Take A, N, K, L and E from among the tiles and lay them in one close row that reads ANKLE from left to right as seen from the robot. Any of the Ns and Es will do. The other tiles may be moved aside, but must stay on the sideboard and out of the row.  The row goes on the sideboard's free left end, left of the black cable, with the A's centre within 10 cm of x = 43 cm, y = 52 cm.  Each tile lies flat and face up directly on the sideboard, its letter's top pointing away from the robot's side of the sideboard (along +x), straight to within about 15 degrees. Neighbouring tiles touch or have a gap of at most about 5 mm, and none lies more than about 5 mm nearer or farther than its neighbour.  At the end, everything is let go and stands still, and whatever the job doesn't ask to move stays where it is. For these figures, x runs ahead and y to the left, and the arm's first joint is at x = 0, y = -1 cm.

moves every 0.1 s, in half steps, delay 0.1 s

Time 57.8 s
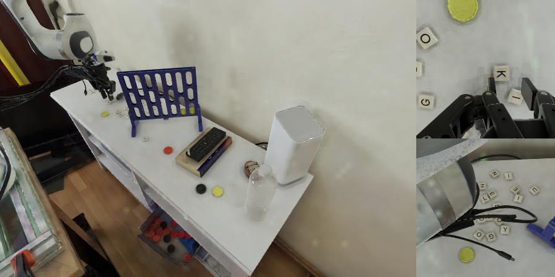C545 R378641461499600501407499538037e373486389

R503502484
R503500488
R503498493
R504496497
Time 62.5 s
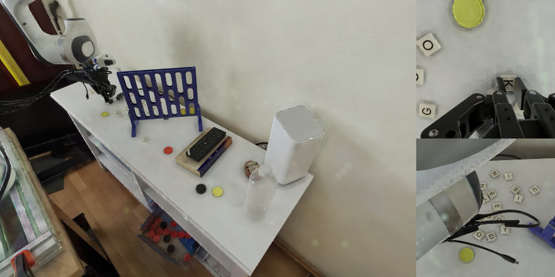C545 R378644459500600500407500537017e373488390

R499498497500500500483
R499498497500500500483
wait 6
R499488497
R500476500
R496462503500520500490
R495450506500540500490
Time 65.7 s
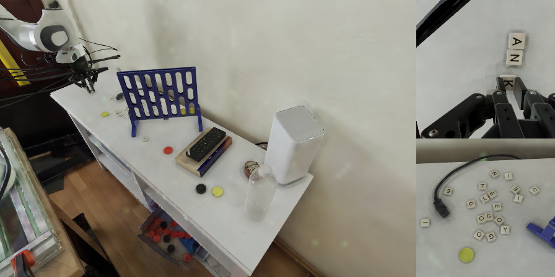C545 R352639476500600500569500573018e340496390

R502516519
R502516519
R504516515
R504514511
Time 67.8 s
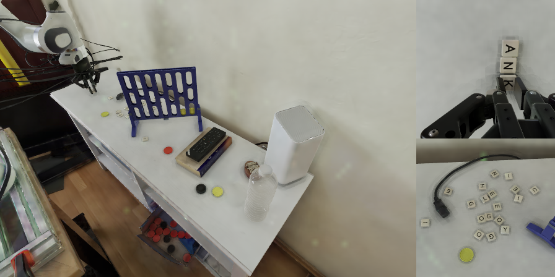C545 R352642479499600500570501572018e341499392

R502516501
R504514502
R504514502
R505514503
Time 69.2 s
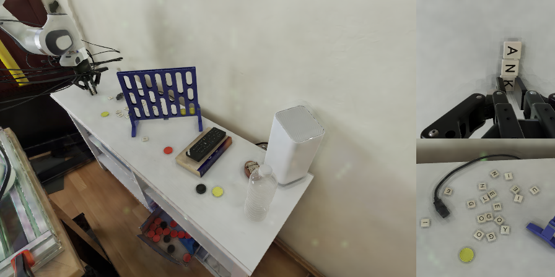C545 R352644479499600500570501572018e341501392

hold
hold
R503500499499500497514
R503500499499500497513
R503500499499500497513
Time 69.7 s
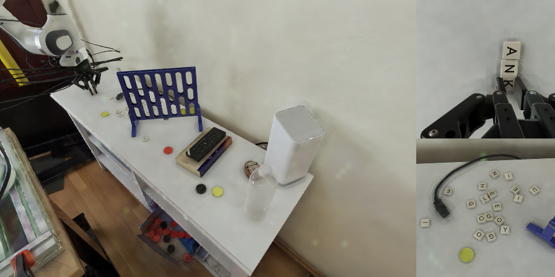C545 R352644479499600500570500572021e341501392

R503500499499500497505
hold
hold
hold
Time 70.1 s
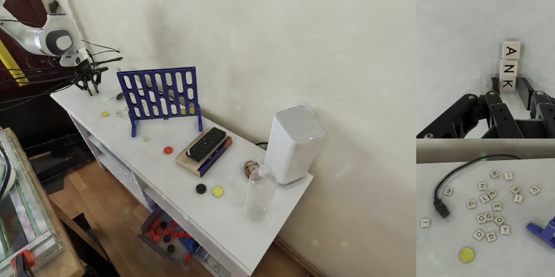C545 R352644479500600500569500572030e341501392

hold
hold
hold
hold
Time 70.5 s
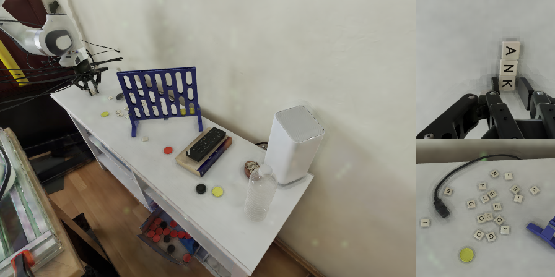C545 R352644479501600500569499572030e340501392

R499488497
R499476497
R513454491499494502500
R527432484499488502500
R565430464498480504500
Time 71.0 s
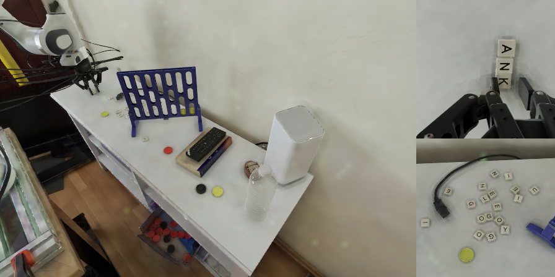C545 R354643480502600501569498572030e341500392

R600432443497472505500
R629446423497468507500
R645458415497466507500
R647468416499464506500
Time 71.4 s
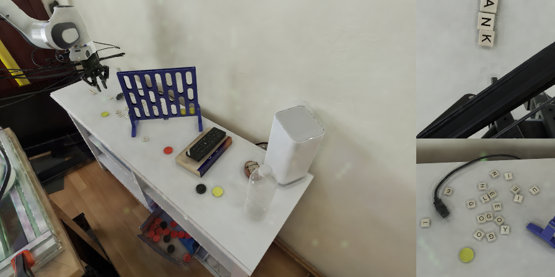C545 R373637474503600499559499581030e348493391

R640474417501462507500
R624478423503462508500
R615482428503462508500
R598486437503466508500
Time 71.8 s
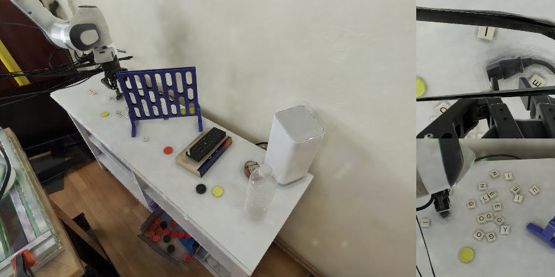C545 R398637464503600498545500589030e360489391

R585490445505470509500
R559502459505474509500
R539512469506476507500
R513514482506482505500
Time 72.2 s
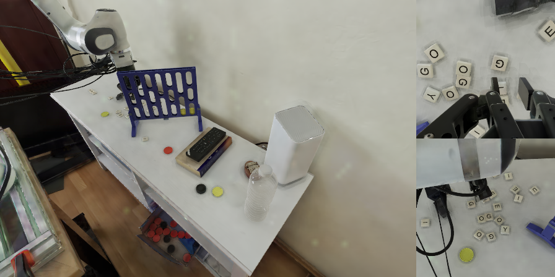C545 R412638457502600498536502593030e369489390

R495518491505488504500
R486512498505490504500
R484506501505492503500
R488500503505494503500
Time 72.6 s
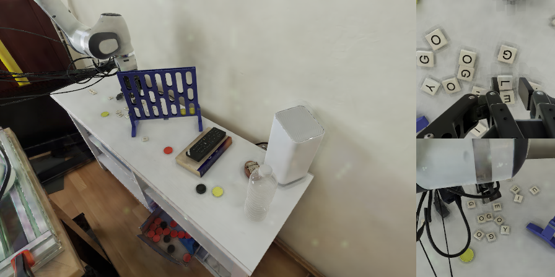C545 R413641455501600498532502595030e373489390

R492496503505494503500
R495494502505496503500
R495494502505496503500
R494494499
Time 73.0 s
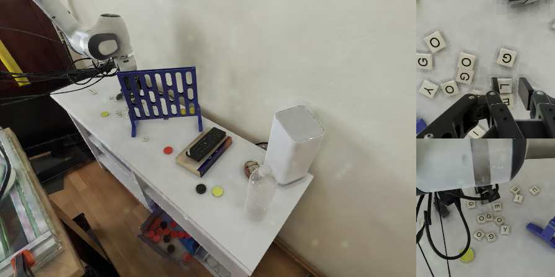C545 R413642456501600499530501595030e373490391

R495494497
R495492496
R495492496
R495490496
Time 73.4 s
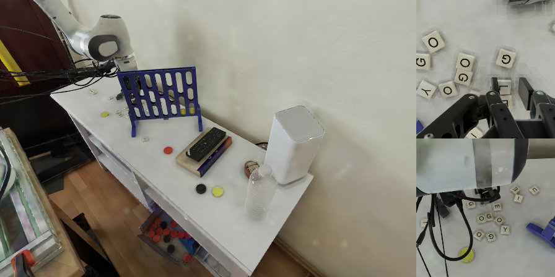C545 R413642456500600500529500596030e374490390

R495492497
R496494498
hold
hold
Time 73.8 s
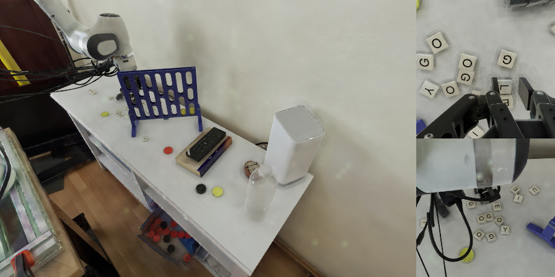C545 R412641456500600500529500596030e374489390

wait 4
R501508503
R501514503500504500500
R500518504
R500524504
R500528504
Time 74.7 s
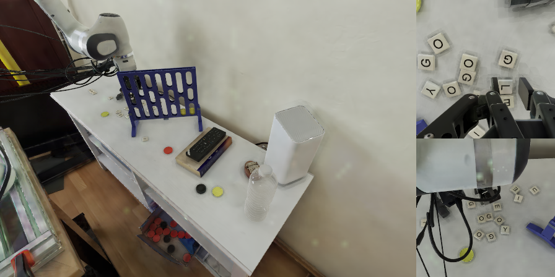C545 R412641456500600500530500595030e374488390

R502526505
R503522508
R505518509
R506516511
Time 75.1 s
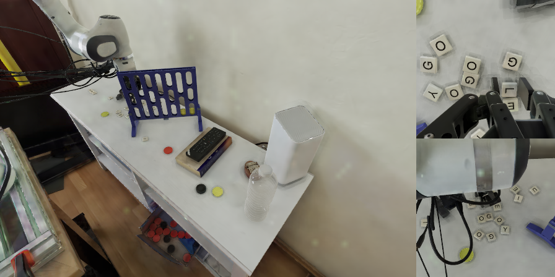C545 R411642455499600500530500595030e374489390

R506514511
R504510511
R503506508
R502502505
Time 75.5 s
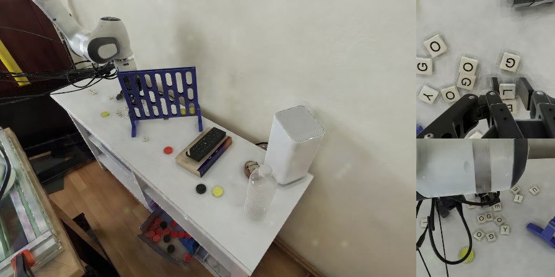C545 R412644456500600500530500595030e374491391

hold
hold
hold
hold
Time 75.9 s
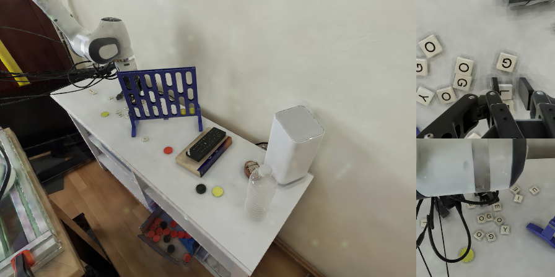C545 R412644456500600501531499595030e374492391

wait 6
R499498497497500501470
R499498497497500501470
R499498497497500501473
R498494495497500501483
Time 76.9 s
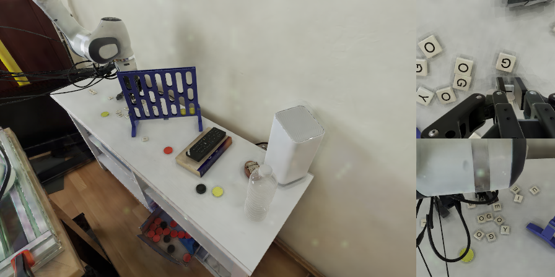C545 R412644457500600501531499595018e374491391

R498494495497500501483
R498494495497500501483
R498494495
R498494495
R498494495
R500494496
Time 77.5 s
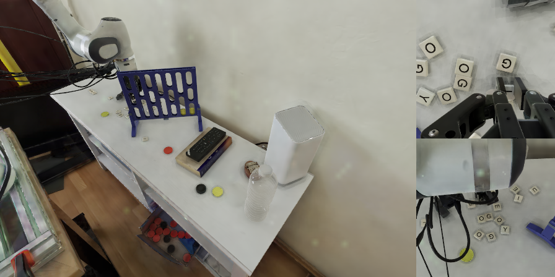C545 R412644456500600500531500595017e374491391

R500494496
R502496496
R502486496
R503478495
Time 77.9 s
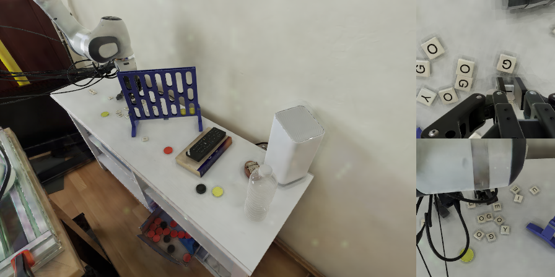C545 R412643456499600500531500595017e374491391

R488456501499504497490
R471438504499510497490
R431440516499518497490
R392450527499522497490
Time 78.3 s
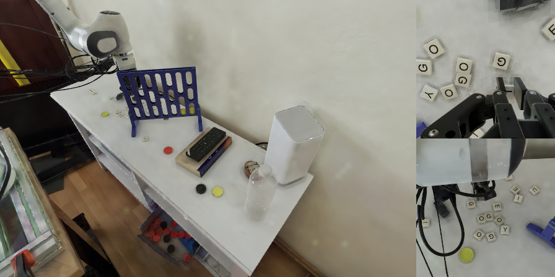C545 R409637458499600500536500593017e370487389

R363468533499526497490
R350486538499530497490
R349498540499532497490
R354504544501532498490
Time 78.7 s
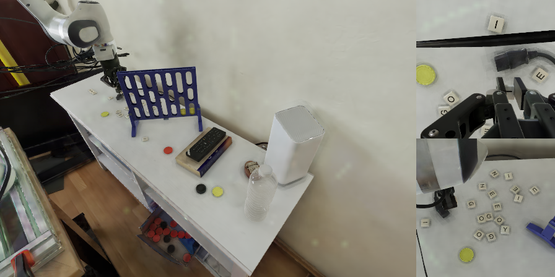C545 R387632464499600499549501587017e359484388

R364508549501532498490
R374514556501532498490
R392526556501528498490
R406538555502526496490
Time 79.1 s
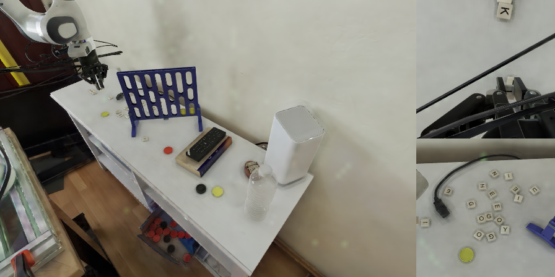C545 R365630469499600499561502579017e348485387

R432554546502520496490
R453564540502518496490
R477564531504512497490
R494558526503508499490
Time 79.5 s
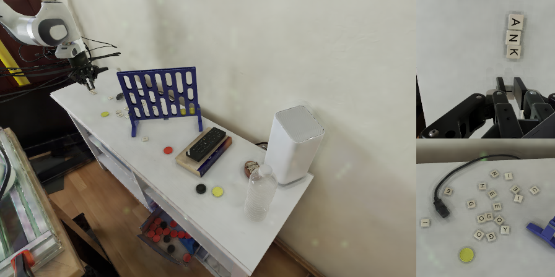C545 R355635473500600499568501573017e342490388

R502544523
R502532523
R501522522
R501520522
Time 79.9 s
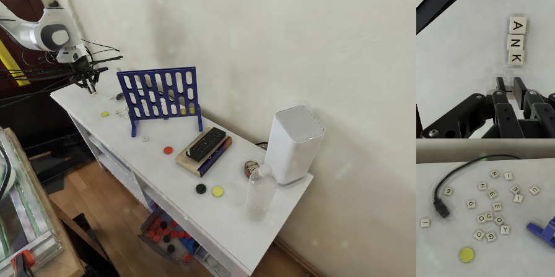C545 R355638473500600498570501572017e341494390

R500518518
R503514512
R503510508
R502504505
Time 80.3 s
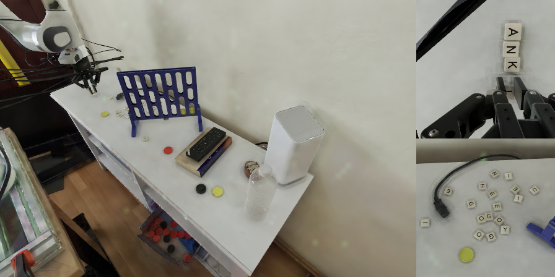C545 R355641475500600499570501571017e341496390

hold
hold
R499496497
R500496496
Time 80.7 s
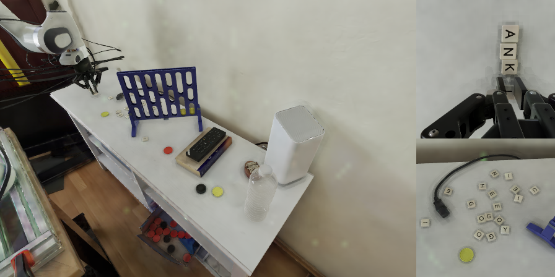C545 R355641476500600500570500571017e341497391

R500496496
R500496496
R500496496
R500496496
R500496496
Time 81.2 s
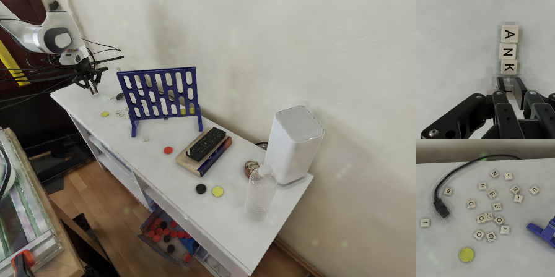C545 R355641476500600500570500572017e341497391

R502502496
R504508497
R504510497
R504514497
R502518496
R501518498
R498516499
R497514501
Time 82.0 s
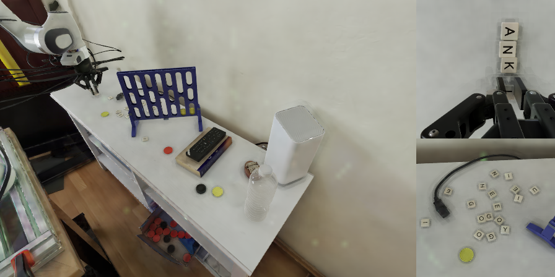C545 R356642476500600500570500572017e341497391

R497512501
R496510503
R496510503
R496510503
R496508503
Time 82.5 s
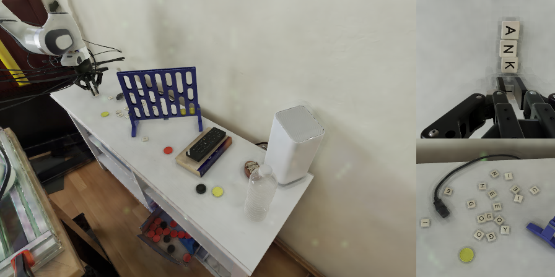C545 R356643475500600500570500572017e341498391

R496506503
R497502505
R499500506
R500498504
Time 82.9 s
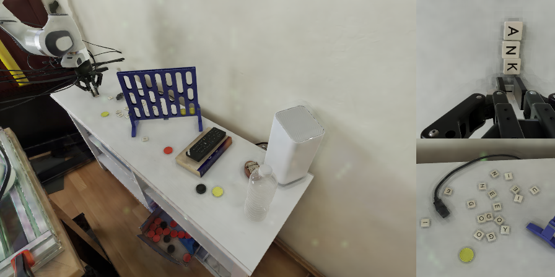C545 R355644475500600500570500572017e341498391

hold
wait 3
R499504497
R499506497
R500506500
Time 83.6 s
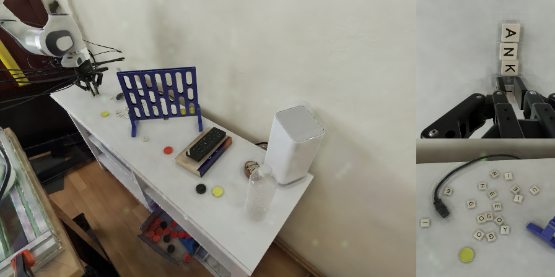C545 R355644476500600500570500572018e342498391

R500504500
hold
hold
hold
R500502500500500500516
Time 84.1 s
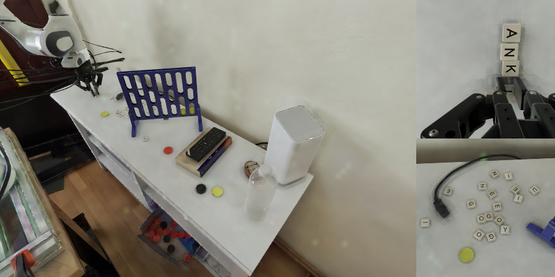C545 R355644476500600500570500572018e341499392

R500502500500500500516
R500502500500500500516
R500500500500500500508
hold
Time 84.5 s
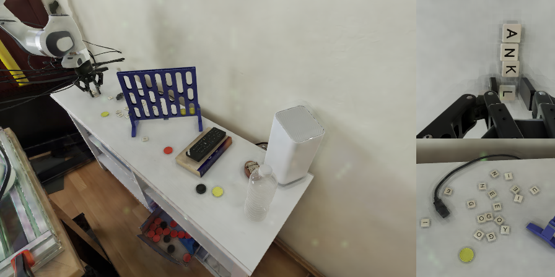C545 R355644476500600500570500572034e342499392

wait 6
R500488500
R500476500
R519452493500512500500
R535430486498524499500
R580428465498542499500
R616432441496554500500
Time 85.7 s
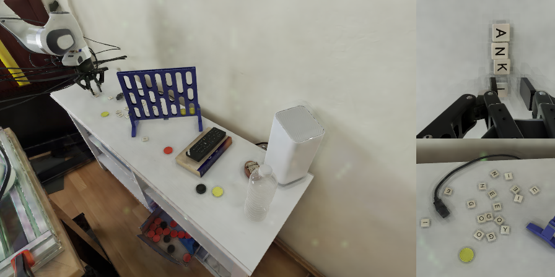C545 R358641477500600502574499568034e342497391

R641448420496564500500
R654462411495568502500
R655472409495570502500
R653476413497572501500
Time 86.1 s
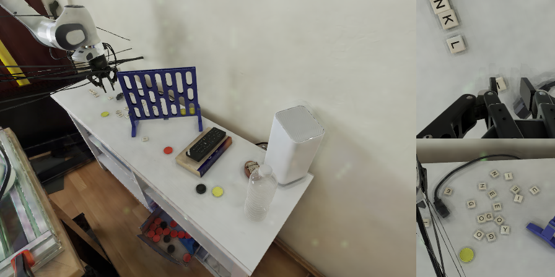C545 R380636471500600501590499543034e348492390

R645480420497570501500
R639480424500568500500
R622486433500562500500
R608490440500556500500
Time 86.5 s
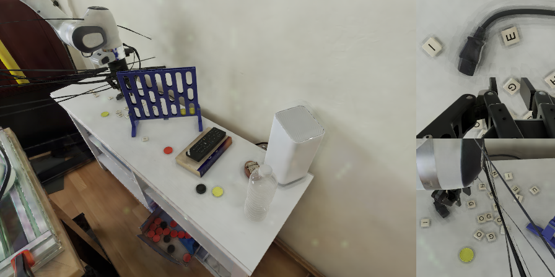C545 R407637459500600500600500507034e357490391

R579504453500548500500
R559516463500540500500
R533522476498528499500
R514528484499516497500
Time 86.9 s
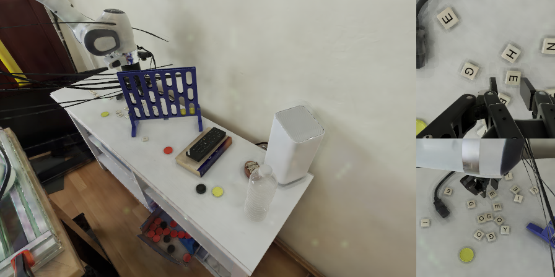C545 R418638453499600500599501487034e363491392

R502520496499510497500
R498510504501506498500
R501502507502506496500
R503496508502504496500
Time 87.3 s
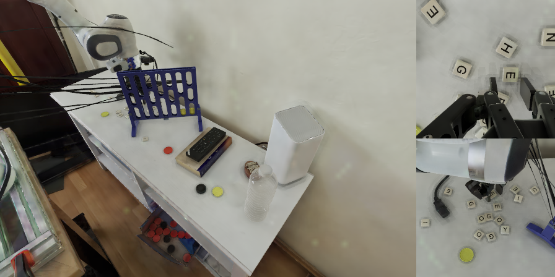C545 R418641452499600499599501485034e363493393

R504494506
R504496506
R503496504
hold
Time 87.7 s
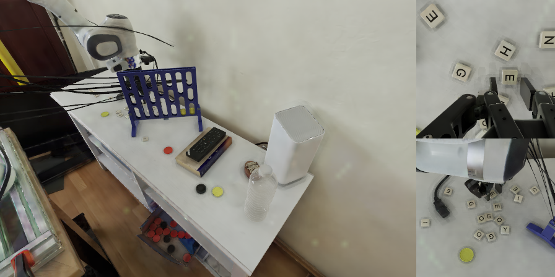C545 R419641453499600500599501483034e363493393

hold
hold
hold
hold
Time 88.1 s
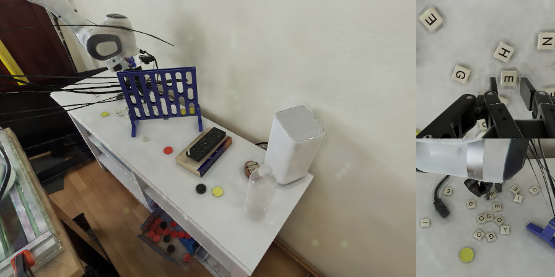C545 R419641453500600500598500483034e363493393

R500500496
R502500496
R503500495
R503500495
R506502496
R510506498498502499500
R510512498
R511518501
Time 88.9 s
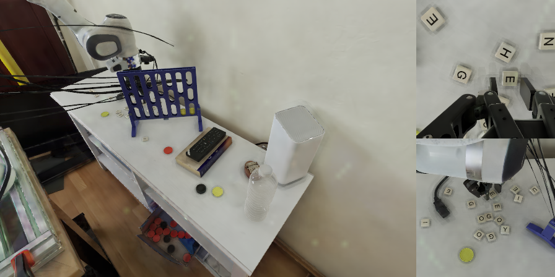C545 R418641453500600500598500482034e363494393

R510518502
R508516506
R507512508
R507508510
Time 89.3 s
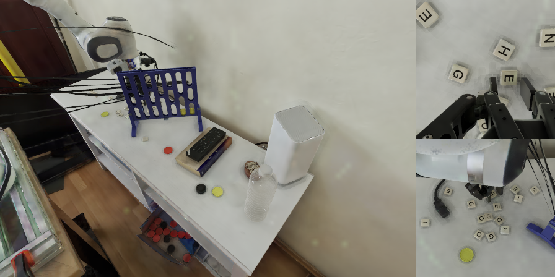C545 R419643452501600499598499482034e363495393

R507506510
R505504509
R505504509
R505504509
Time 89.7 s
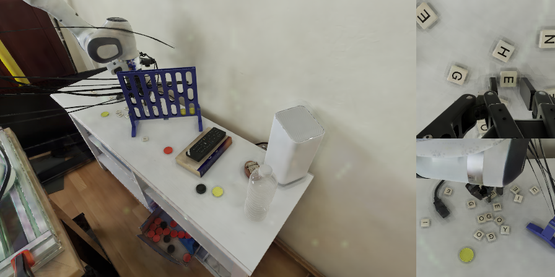C545 R419644452501600499598499482034e363495394

R502504505
R498504504
R497502501
hold
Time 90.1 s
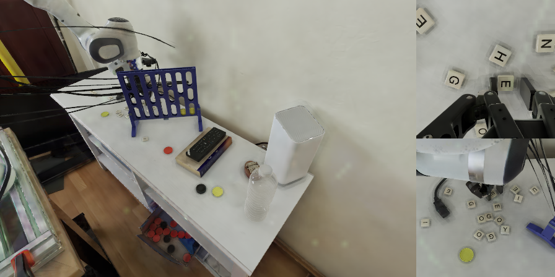C545 R420644453501600500598499482034e364496394

hold
hold
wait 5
R498498499500500500467
R498498499500500500467
